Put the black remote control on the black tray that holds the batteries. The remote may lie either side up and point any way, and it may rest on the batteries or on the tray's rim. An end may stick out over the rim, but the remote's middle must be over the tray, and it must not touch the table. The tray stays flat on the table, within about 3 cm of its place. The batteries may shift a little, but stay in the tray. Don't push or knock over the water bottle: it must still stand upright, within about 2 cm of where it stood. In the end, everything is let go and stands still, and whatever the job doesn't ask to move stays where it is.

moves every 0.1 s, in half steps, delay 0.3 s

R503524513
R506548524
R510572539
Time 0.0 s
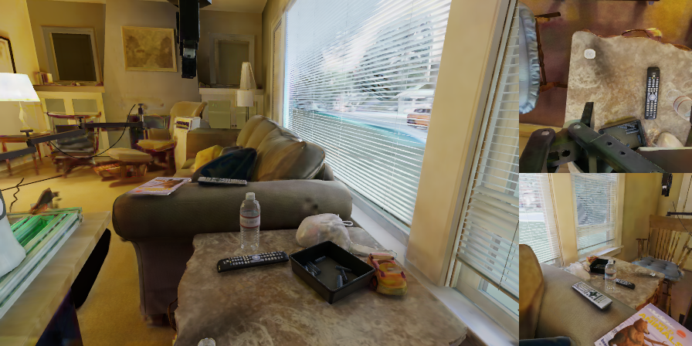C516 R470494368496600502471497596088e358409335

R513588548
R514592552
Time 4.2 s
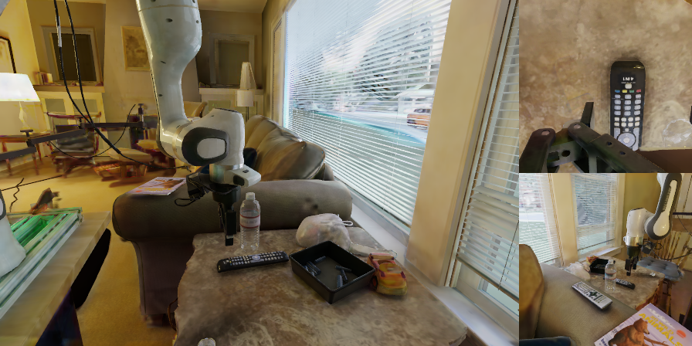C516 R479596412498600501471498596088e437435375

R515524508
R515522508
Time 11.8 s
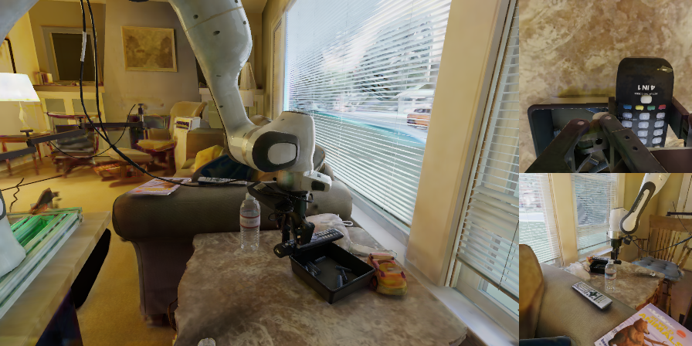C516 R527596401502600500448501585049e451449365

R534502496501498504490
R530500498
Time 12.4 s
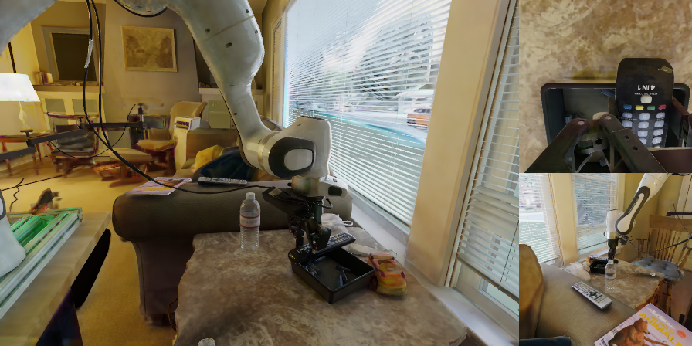C516 R534598400502600500446501584049e454454364

R519496497
R513494499
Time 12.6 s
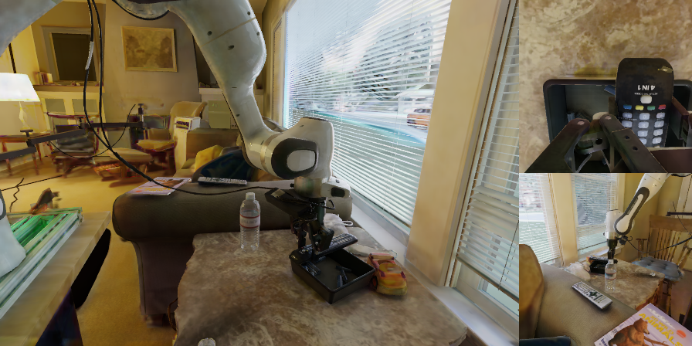C516 R535598400502600500446501584049e455455364

R507494499
R504492502
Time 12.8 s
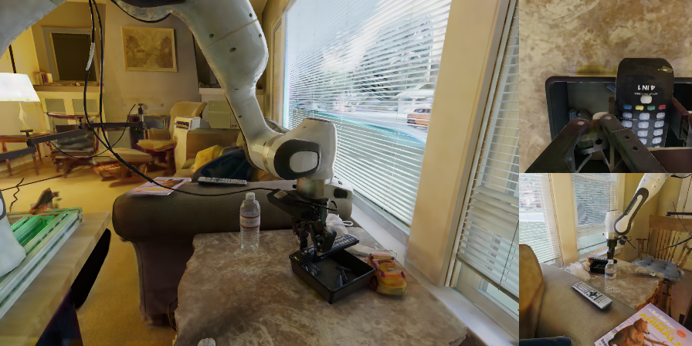C516 R537599399502600500445501584049e456456363

R503492500
R504492499
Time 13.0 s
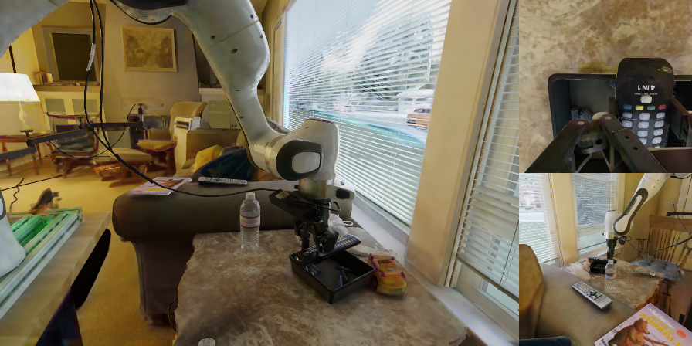C516 R537599399502600500445501584049e456457363

R503494497
hold
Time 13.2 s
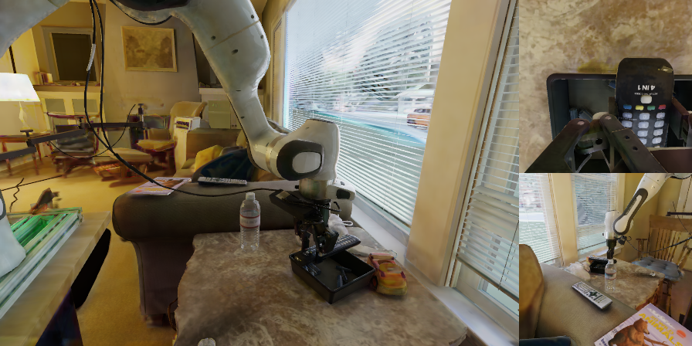C516 R537599399501600500445500584049e456457363

hold
R497502503
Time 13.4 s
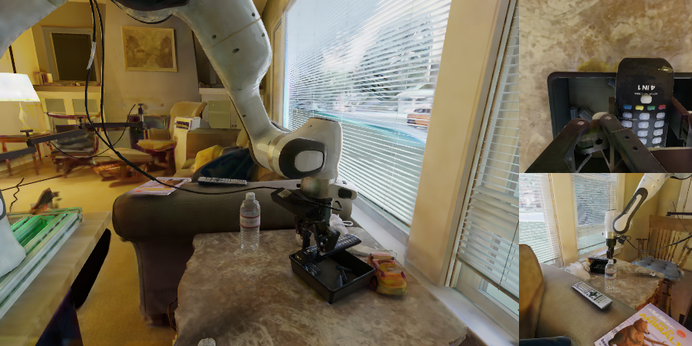C516 R538598399500600501445499584049e456457362

hold
hold
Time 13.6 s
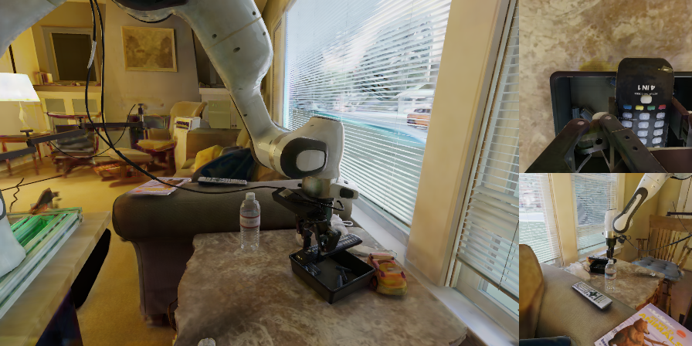C516 R538598399499600501445499584049e456457361

hold
hold
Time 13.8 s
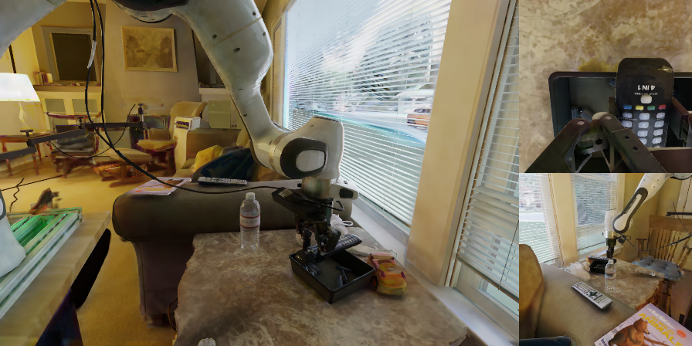C516 R538598399499600501445499584049e456457361

hold
R502510496
R502520493
R502522493
R505524493
R509524492
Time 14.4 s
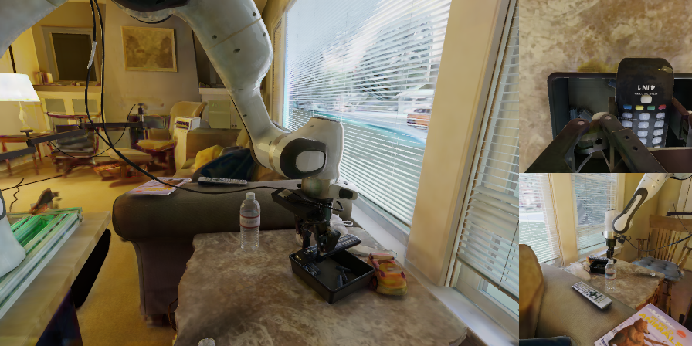C516 R537598399499600501445499584049e457458361

R509522492
R510520491
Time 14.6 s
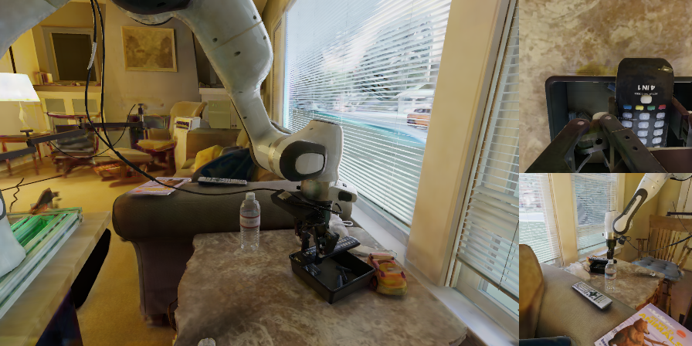C516 R537600399498600501445498584049e457458361

R510520491
R512520492
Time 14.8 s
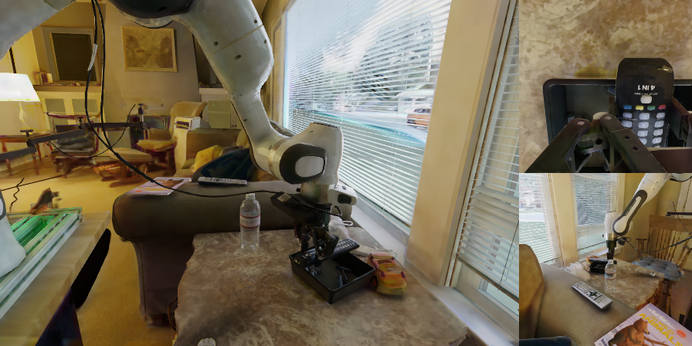C516 R537601399498600501445498584049e457460361

R512516495
R512512495
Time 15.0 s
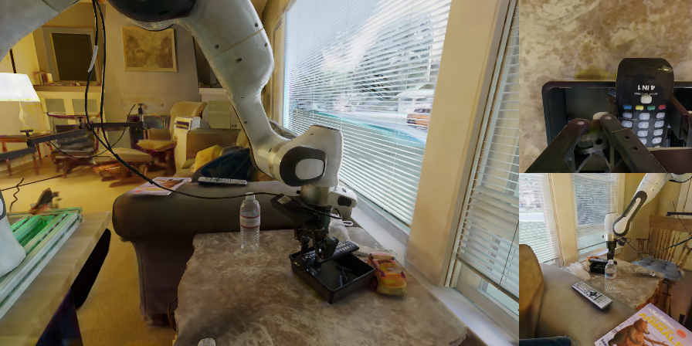C516 R537603399497600501445498584049e458461361

R512508495
R509506495
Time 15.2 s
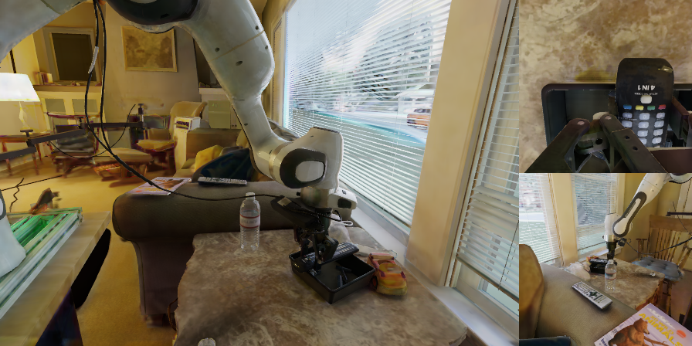C516 R537604398497600500445498584049e458461361

R509506495
R507506496
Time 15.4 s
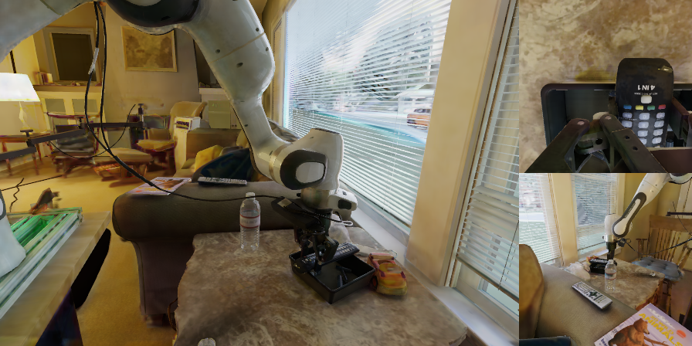C516 R537604398497600501445498584049e458462361

R504504496
hold
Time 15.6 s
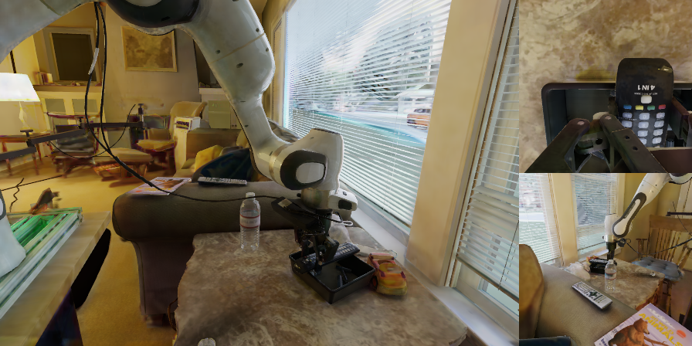C516 R537605398498600501445498584049e458462361

hold
hold
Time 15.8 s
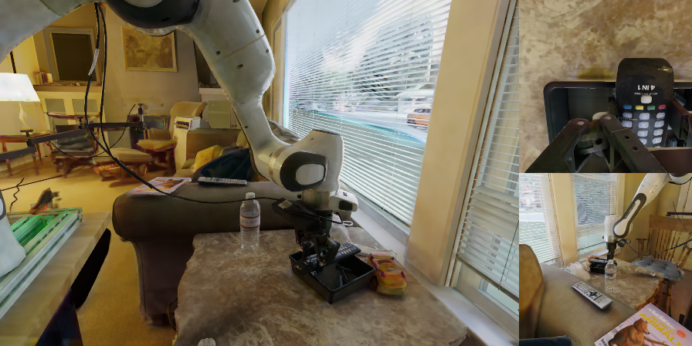C516 R538605398499600501445499584049e458462361

hold
R499500501497500500517
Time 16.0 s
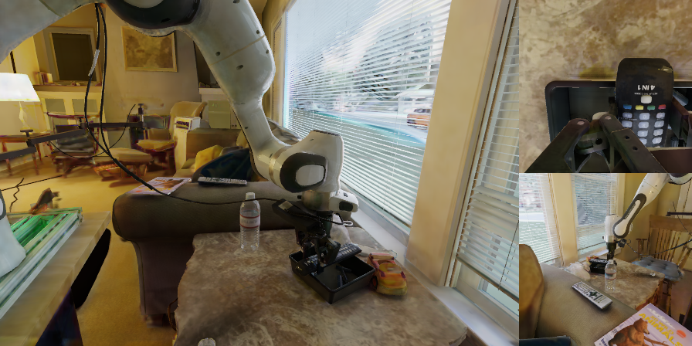C516 R538605398499600501445499584049e458463361

R499500501497500500517
R499500501499500501517
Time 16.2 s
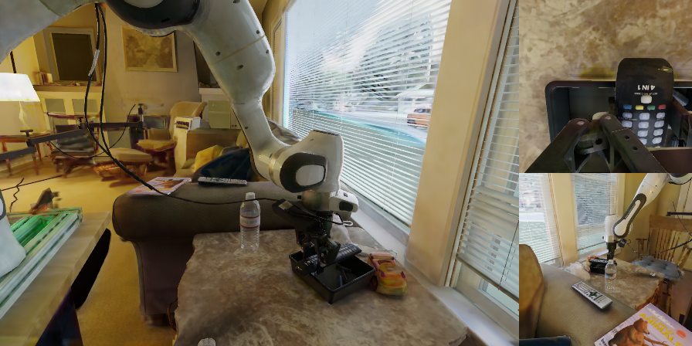C516 R538605398499600501445499584049e458463361

R499500501500500500512
hold
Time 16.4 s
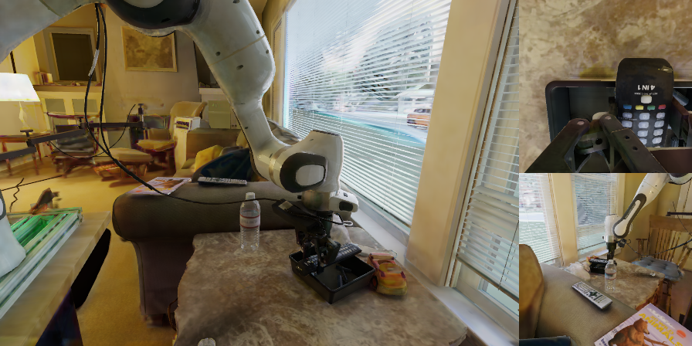C516 R538605398500600501445499583054e458463362

hold
hold
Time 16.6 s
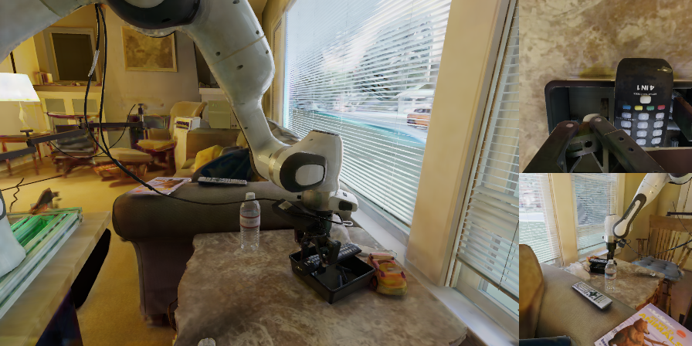C516 R538605398500600500445499583064e458463362

hold
hold
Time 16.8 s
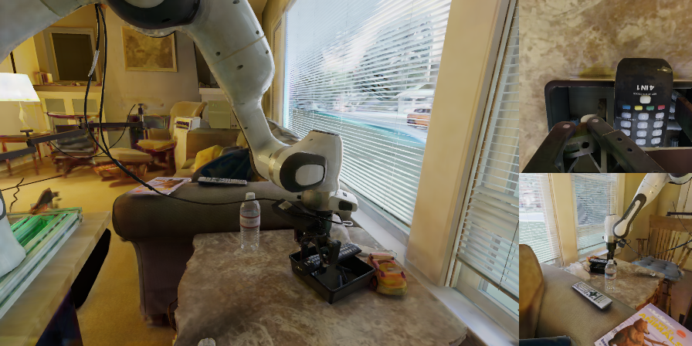C516 R538605398500600500445499583066e458463362

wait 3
R499476499500500500522
R497454500500500500522
R496416498500500500520
R489384496499500501511
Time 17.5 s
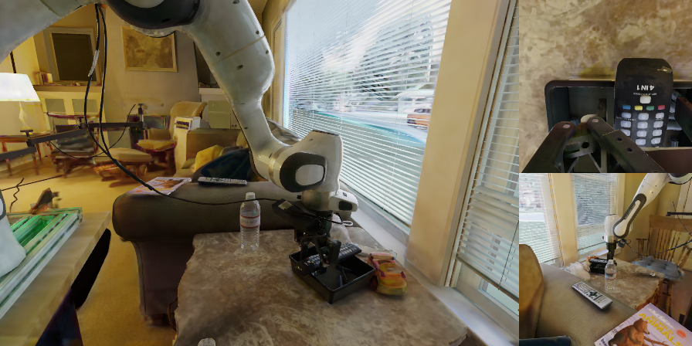C516 R538605398500600500445500583068e458462362

R472362493
R458354489498502507500
